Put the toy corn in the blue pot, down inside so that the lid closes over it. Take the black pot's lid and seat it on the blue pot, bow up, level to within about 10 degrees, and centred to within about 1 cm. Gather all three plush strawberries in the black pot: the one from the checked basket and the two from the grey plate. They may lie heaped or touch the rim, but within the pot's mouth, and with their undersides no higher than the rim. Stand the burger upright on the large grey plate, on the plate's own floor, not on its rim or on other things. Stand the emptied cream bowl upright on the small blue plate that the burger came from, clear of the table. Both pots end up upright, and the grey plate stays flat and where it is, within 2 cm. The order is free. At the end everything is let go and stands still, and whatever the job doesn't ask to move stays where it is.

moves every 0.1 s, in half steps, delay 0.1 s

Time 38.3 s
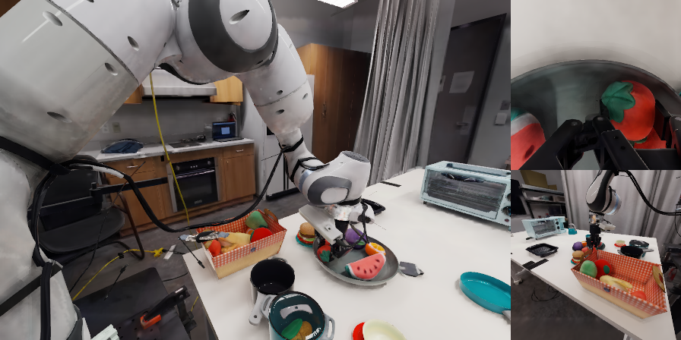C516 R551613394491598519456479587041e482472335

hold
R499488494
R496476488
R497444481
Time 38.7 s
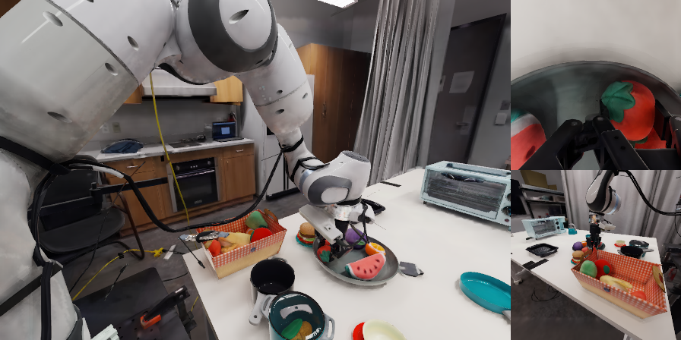C516 R551612393490598519456479587041e482470335

R499414476
R476394458496498497490
R453384444493496495490
R410396423489494492490
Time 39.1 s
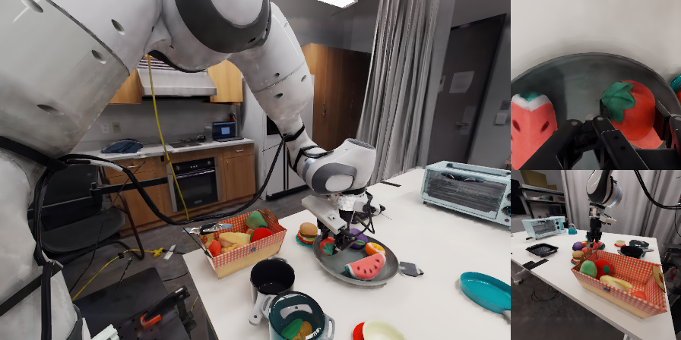C516 R552601390491598518455480587040e477463332

R379408410486492491490
R353428399484492490490
R344438392485492488490
R341452389485492485490
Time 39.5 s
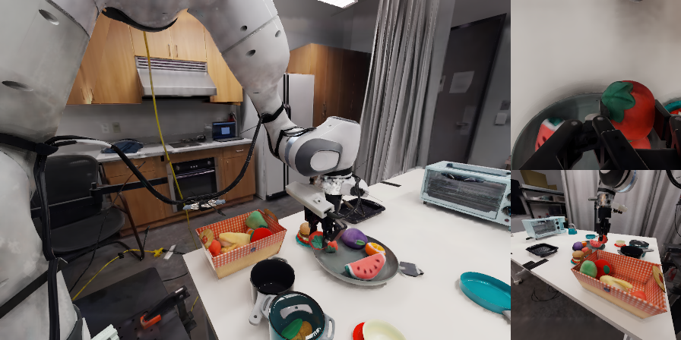C516 R538591380492599510452487587040e466450326

R341460389487490484490
R353474400490492485490
R366484412495492487490
R405498439499494489490
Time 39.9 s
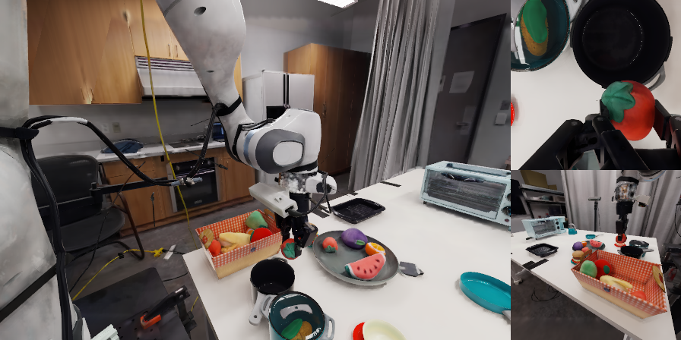C516 R514586363496600499448499585040e451439316

R437506461502496490490
R470506482504498491490
R491504496504498491490
R503500501505498493490
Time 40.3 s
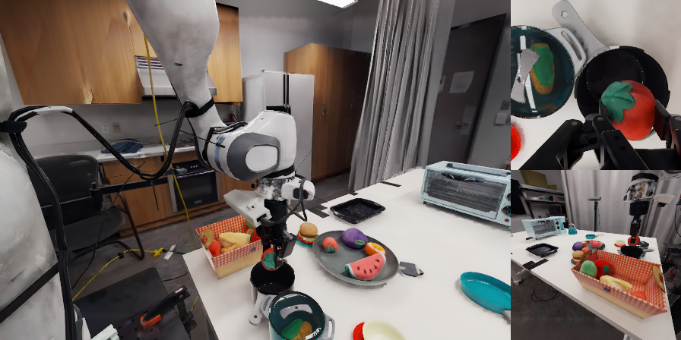C516 R505588357497600498447500585040e446436311

R507496505505498493490
R507496505505498493490
R508496507505498493490
R505496504503498494490
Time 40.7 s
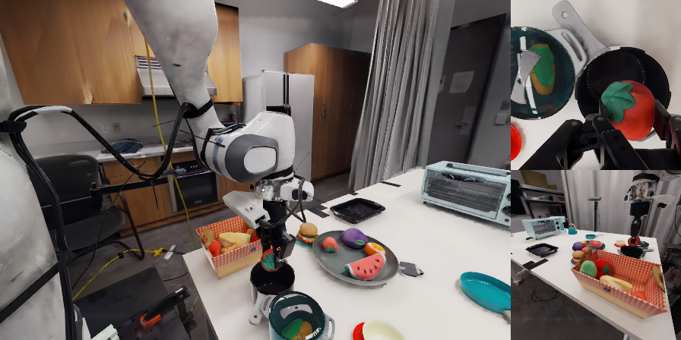C516 R505588357498600498447500585040e446436311

hold
hold
hold
hold
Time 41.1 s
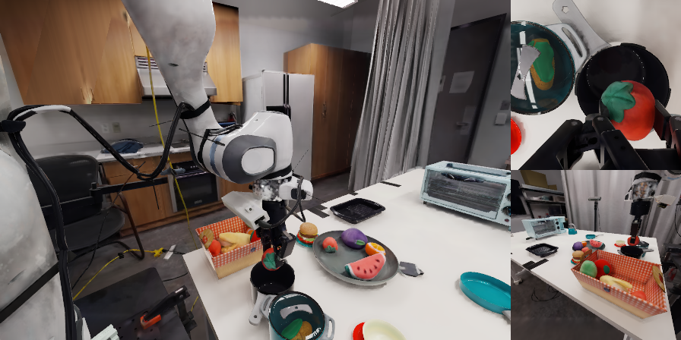C516 R506587358500600500446500584040e446436311

hold
hold
hold
R507514505
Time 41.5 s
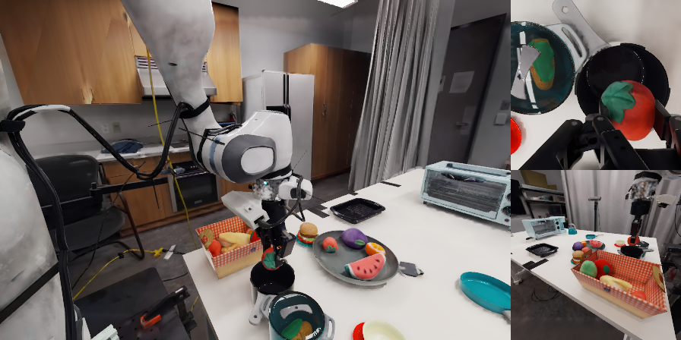C516 R506587358500600500447500585040e446436311

R514528510
R514560510
R514592509
R509608509
R509610509
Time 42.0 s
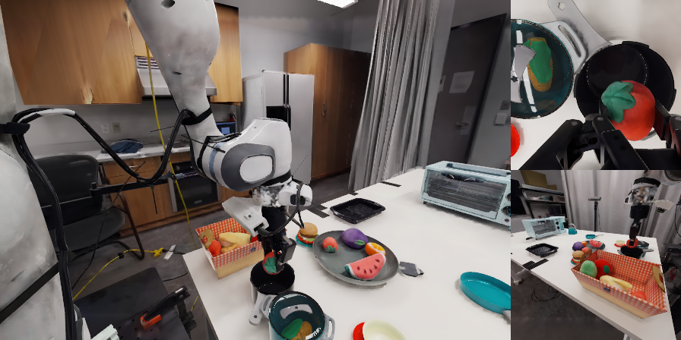C516 R506594358501600500448500585040e450438316

R513594507
R517576507
R509558500
R500544496
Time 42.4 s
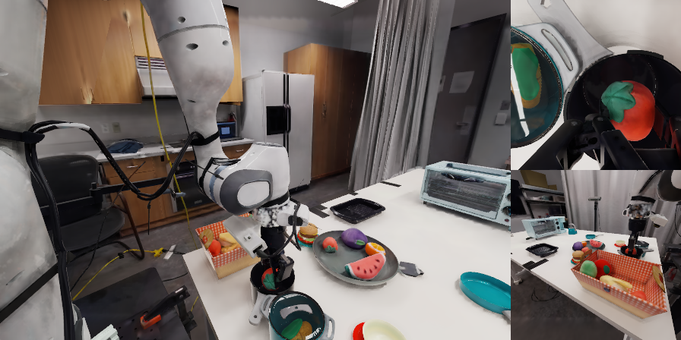C516 R506605358501600499448501585040e456443324

R499530494
R501520497
R504514498
R504512498
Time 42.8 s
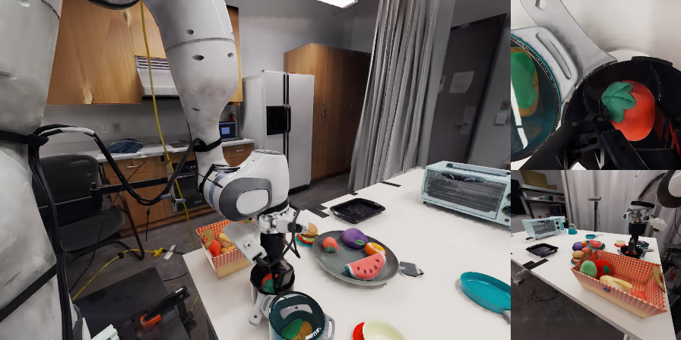C516 R505607358501600499448502585040e458445325

R504512498
R504512498
R504512498
R504510500
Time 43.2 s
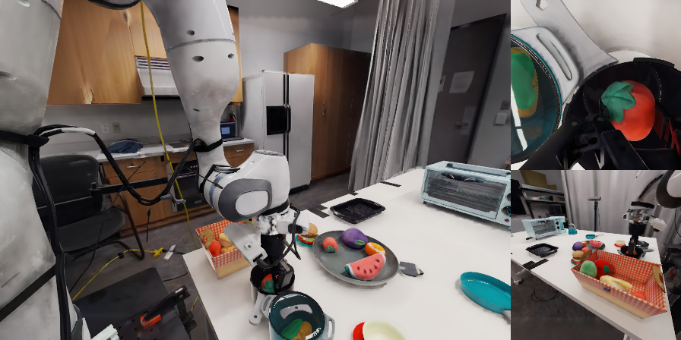C516 R505608357501600499447501585040e459445325

R504506503
R505504504
R503500505
hold
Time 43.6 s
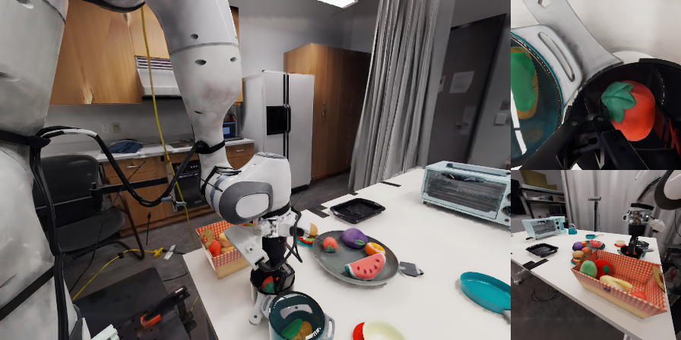C516 R506609357500600500447500584040e460446326

hold
hold
hold
hold
R497498499500500500517
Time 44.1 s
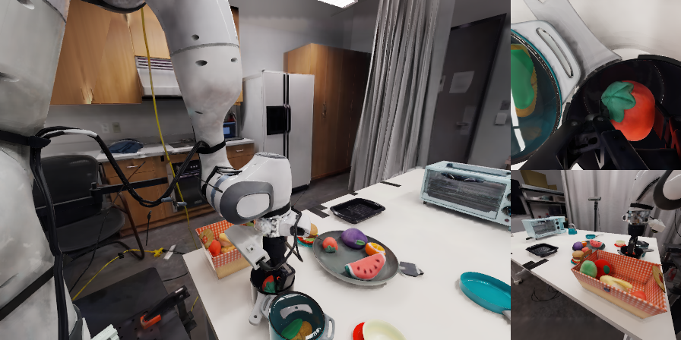C516 R506609358500600500446500584040e460446326

R497498499500500500517
R497498499500500500517
R497498499500500500511
hold
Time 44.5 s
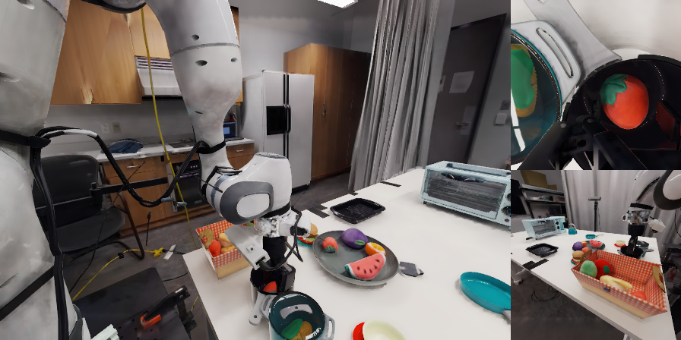C516 R506609358500600500446500584057e460446326

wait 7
R494486497
R489472492
R490434494
R492400493
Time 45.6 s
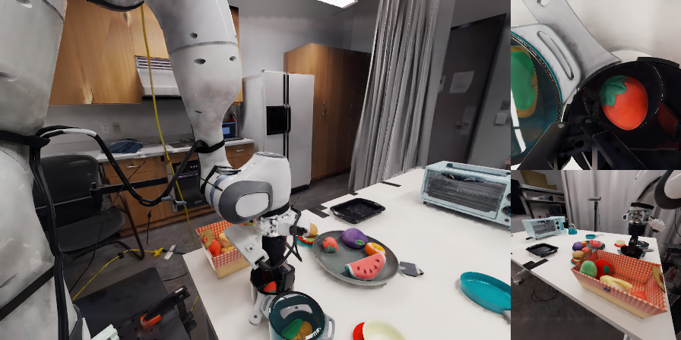C516 R505607357501600500446500584057e457444324

R511376508499510503507
R526366525499520503507
R566386558499536503505
R602414587498548501500
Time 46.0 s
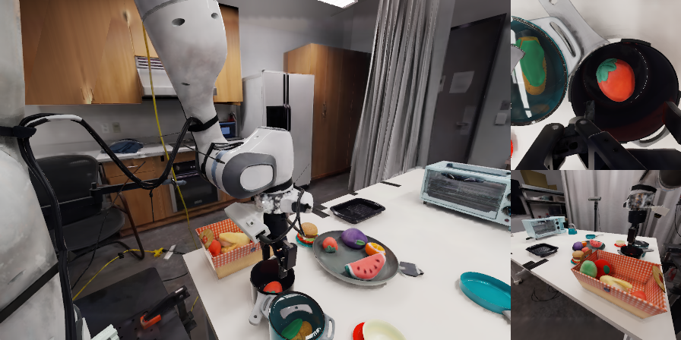C516 R509590361500600502452498588064e451439317

R626454604496558502500
R640488612492564502500
R646522616491568505500
R650542620491570505500
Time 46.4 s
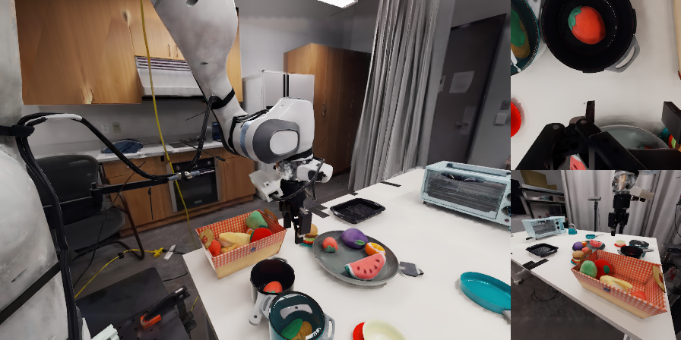C516 R525580377501600504479496598064e453441320

R654556623491570505500
R657560624491568505500
R645560614490556503500
R633556604492546502500
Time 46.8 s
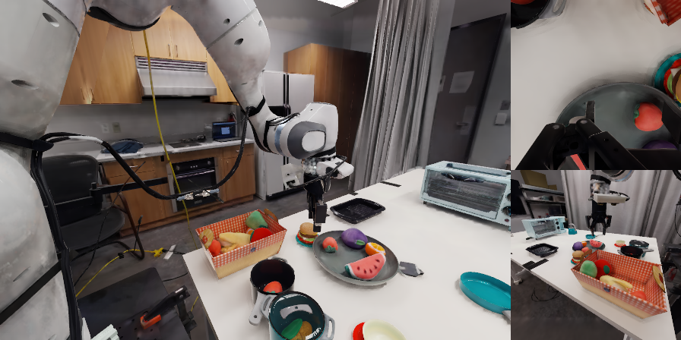C516 R545585394500600503512497599064e463453334

R605548581492532502500
R581540560492524502500
R554528535494516501500
R536518517494510501500
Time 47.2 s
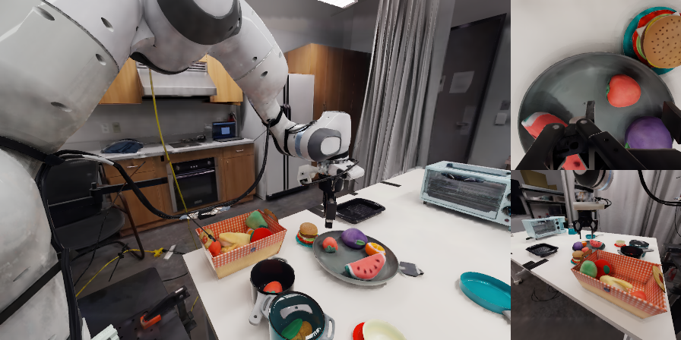C516 R556590404500600502524498597064e470465342

R522512504494506501500
R515508499495506503500
R513506495495506503500
R511508494495506503500
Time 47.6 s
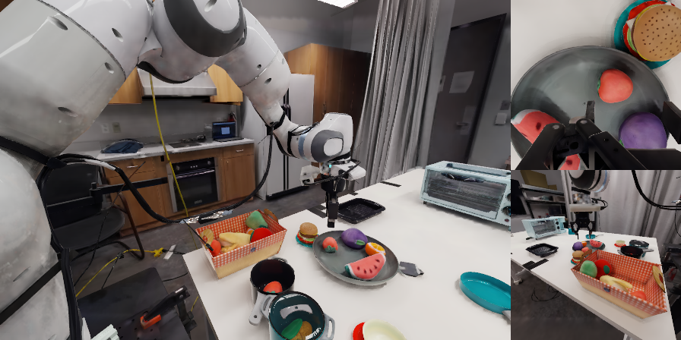C516 R557590405500600502525498597064e471468344

R511508494496504500500
R508508498
R504506498
hold
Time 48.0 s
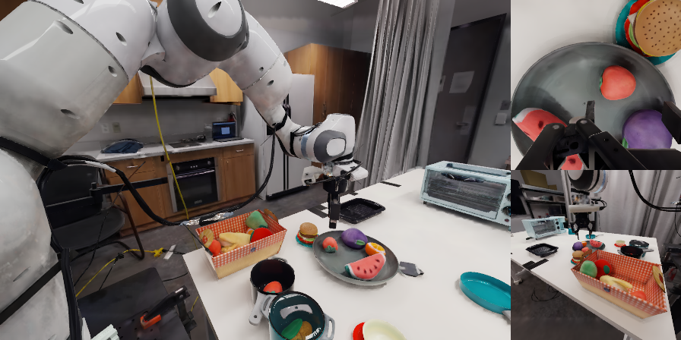C516 R559592405500600500527500596064e472469345

hold
R497496499
R497496499
R497496499
R496496497
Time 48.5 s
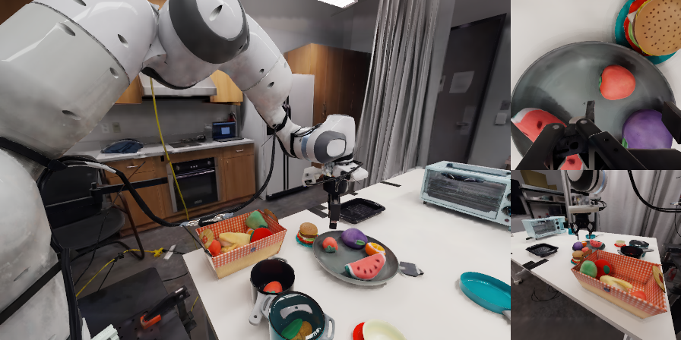C516 R559592405500600500527500596064e472470345

R498496496
R498498496
R498498496
R498498496
R506510503
R512524510
R512558510
R512592510
R513606511
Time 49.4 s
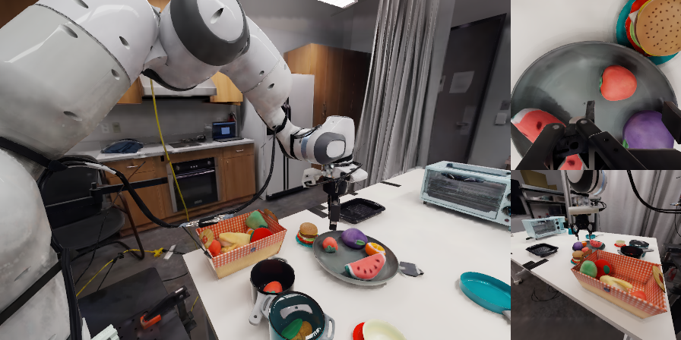C516 R559595404499600498526502596064e473473346

R515608515
R517590520506502499500
R516572523508502498500
R510550520511502499500
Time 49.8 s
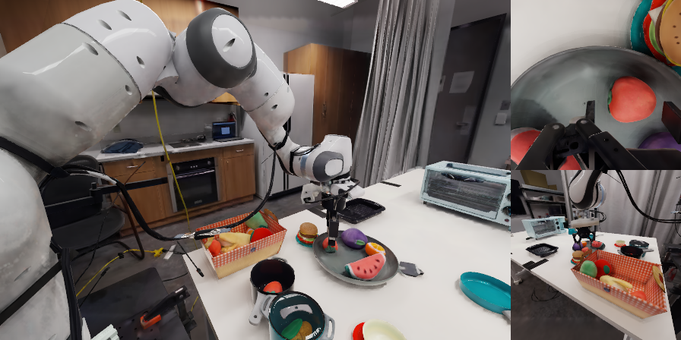C516 R558609403499600495526505596064e475479349

R502538512511502499500
R501526511511502499500
R501518511511502499500
R502514512511502499500
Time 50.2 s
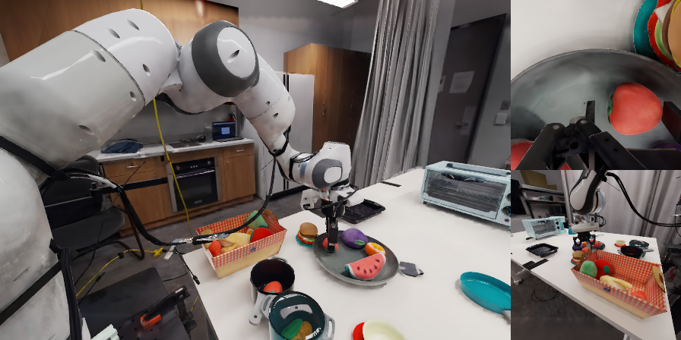C516 R558612403500600495526504596064e476482350

R502512512509502500500
R502512512509502500500
R502512512509502500500
R502510508509500500500
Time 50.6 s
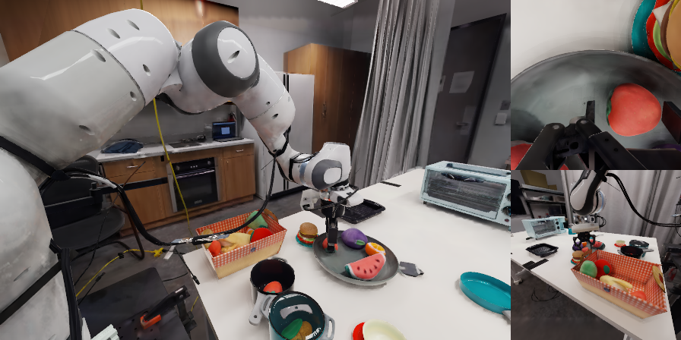C516 R558612404500600497527503596064e476482350

R502508504
R503506501
hold
hold
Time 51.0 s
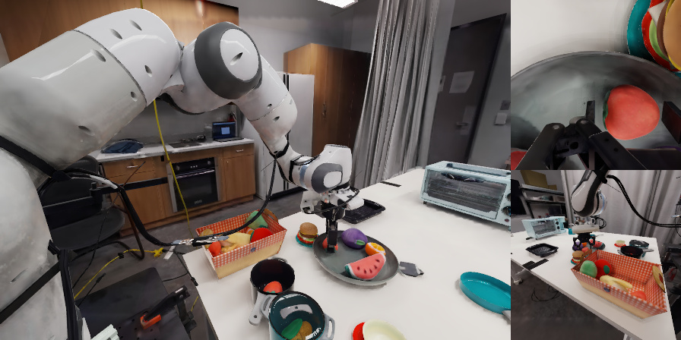C516 R559614404500600500528500596064e477482349

hold
hold
hold
hold
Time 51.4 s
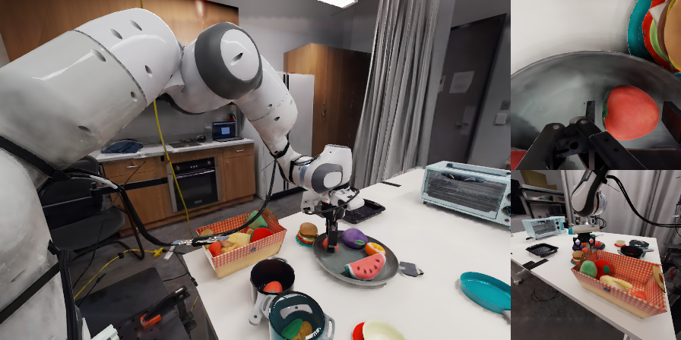C516 R559614405500600500526500596064e477482349

hold
R500498500500502500460
R500498500500502500460
R500498500500500500460
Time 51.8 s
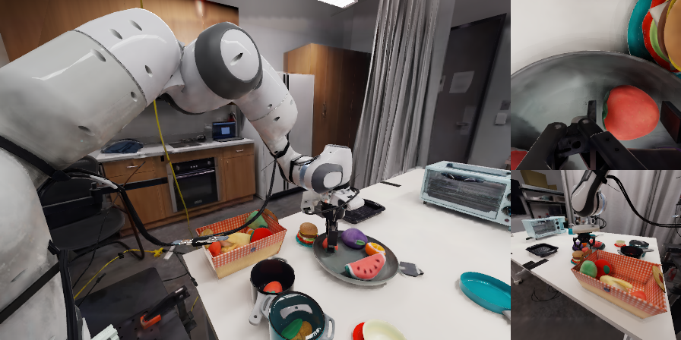C516 R559614405500600500527500596052e477482349

R500498500498500501460
R500498500498500501460
R500498500498500501461
R500498500498500501461
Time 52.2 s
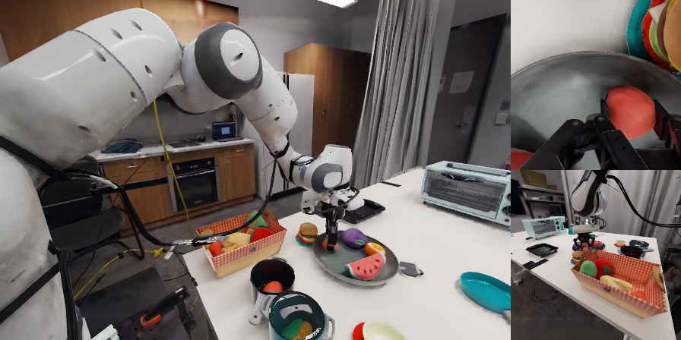C516 R559614405500600500527500596039e477482349

R500498500498500501461
hold
hold
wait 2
R495488494
